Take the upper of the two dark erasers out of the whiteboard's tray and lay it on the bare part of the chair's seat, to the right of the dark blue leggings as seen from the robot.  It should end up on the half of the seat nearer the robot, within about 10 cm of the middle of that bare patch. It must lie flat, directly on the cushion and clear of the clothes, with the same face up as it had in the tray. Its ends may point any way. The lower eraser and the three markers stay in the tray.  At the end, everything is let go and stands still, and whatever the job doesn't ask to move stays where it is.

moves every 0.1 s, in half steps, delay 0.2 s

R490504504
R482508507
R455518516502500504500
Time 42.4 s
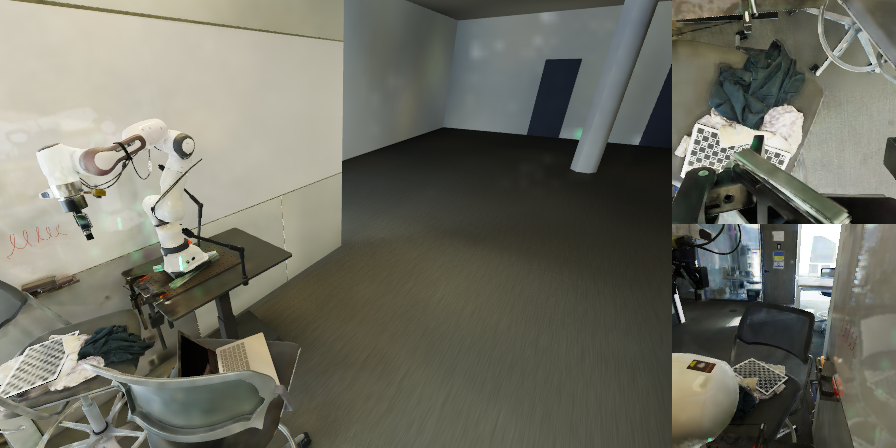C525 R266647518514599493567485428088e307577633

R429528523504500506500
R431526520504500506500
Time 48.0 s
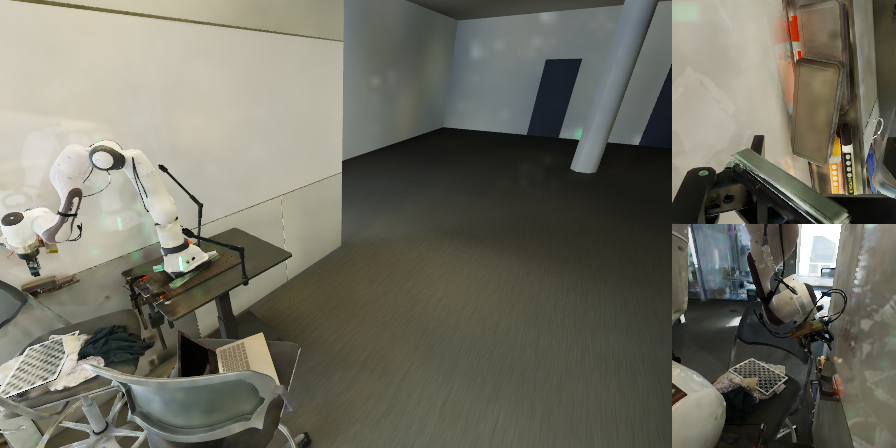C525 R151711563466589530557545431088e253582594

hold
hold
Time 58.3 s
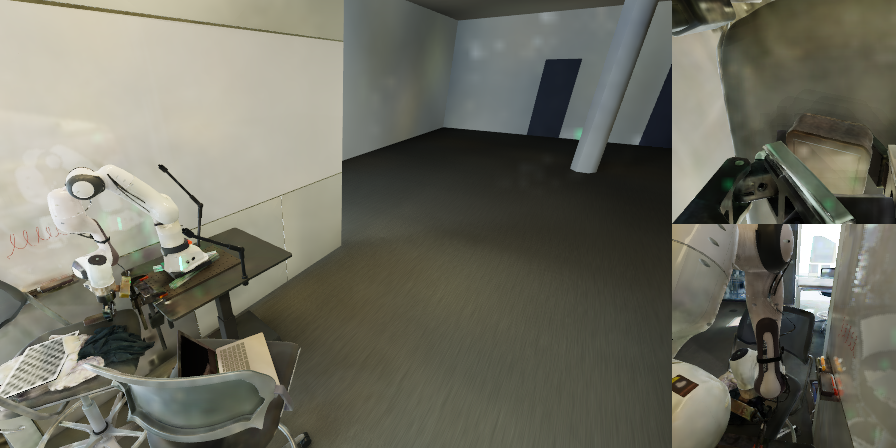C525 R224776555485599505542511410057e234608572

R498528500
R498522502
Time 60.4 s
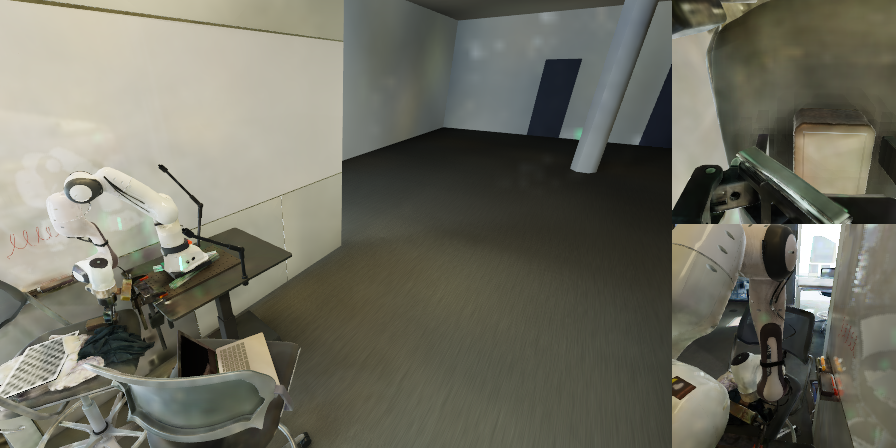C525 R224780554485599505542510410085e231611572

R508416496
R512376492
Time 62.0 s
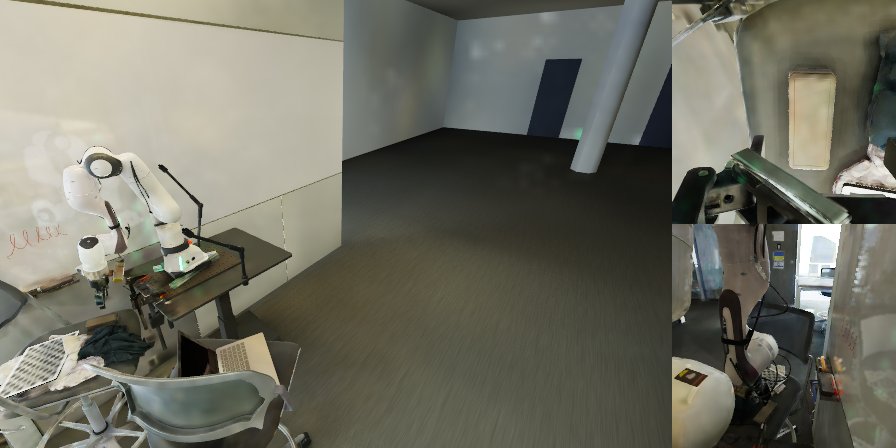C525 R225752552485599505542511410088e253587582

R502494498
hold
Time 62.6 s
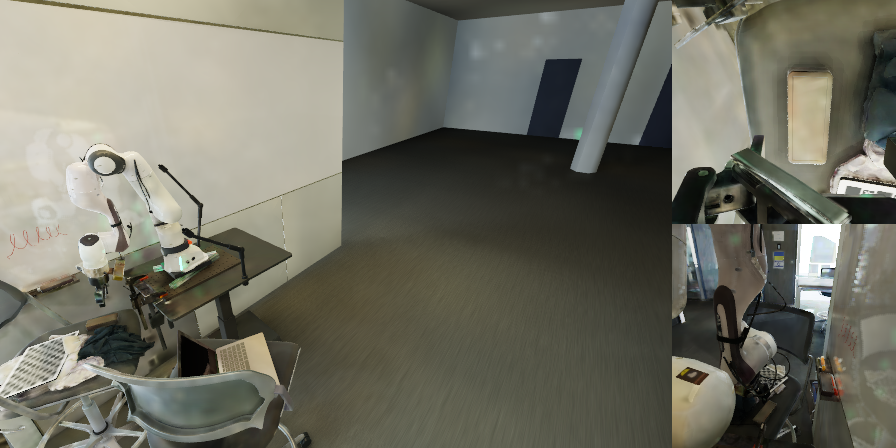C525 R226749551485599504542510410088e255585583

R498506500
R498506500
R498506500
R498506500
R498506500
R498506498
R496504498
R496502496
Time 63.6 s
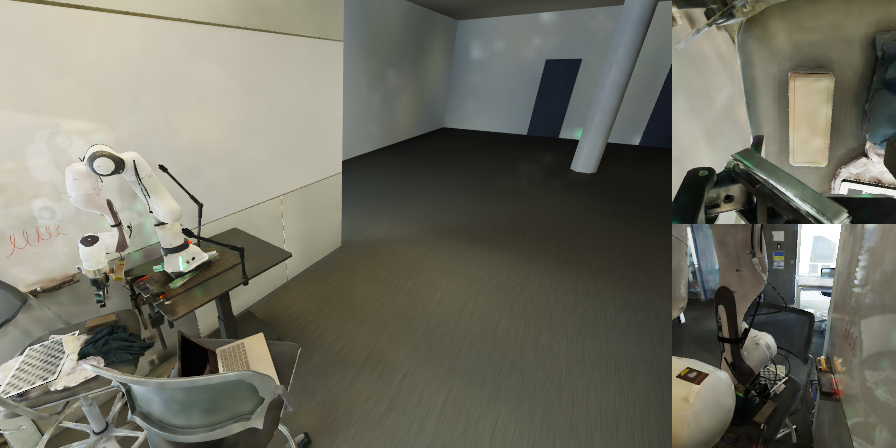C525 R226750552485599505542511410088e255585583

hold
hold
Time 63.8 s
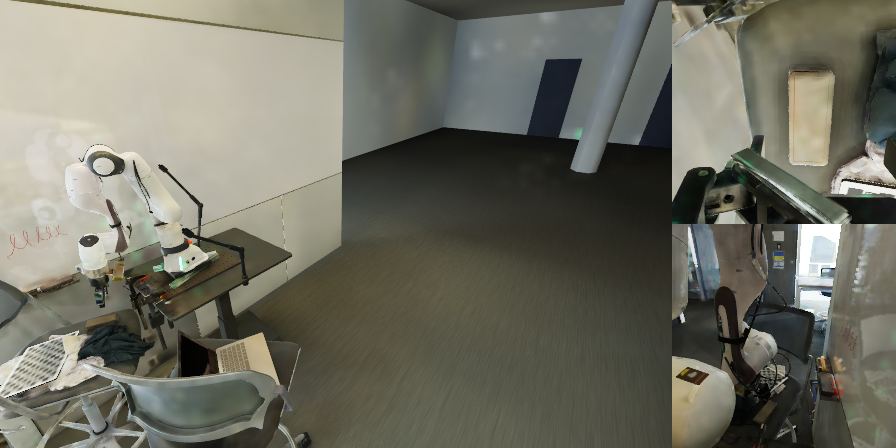C525 R226750551485599505542511410088e255585583

hold
hold
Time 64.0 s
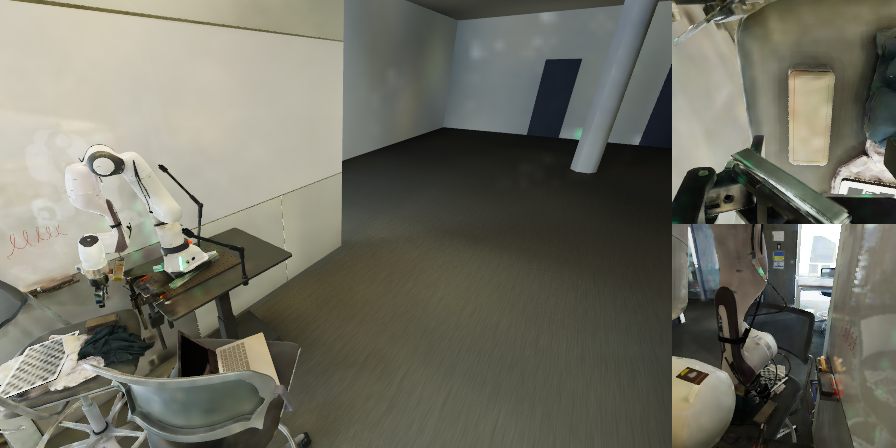C525 R226750551485599505542511410088e255585583

done
